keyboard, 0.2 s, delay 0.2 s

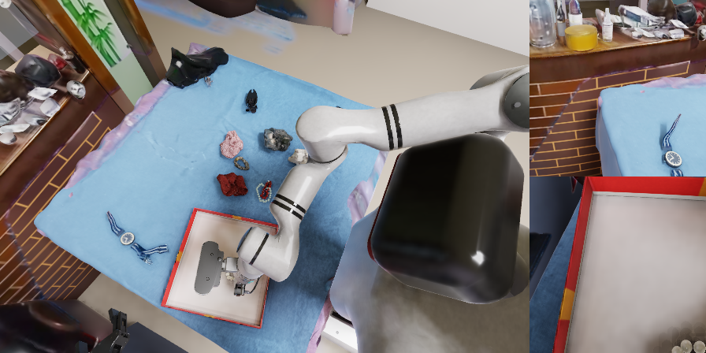R -69 718 9, -21 97 -12, 5 13 99, 9. L -300 524 -84, -61 57 54, 66 -1 75, 64. Camera 756, 0 92 40, 100 0 0

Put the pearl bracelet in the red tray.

R> a1 f5 w1 x5
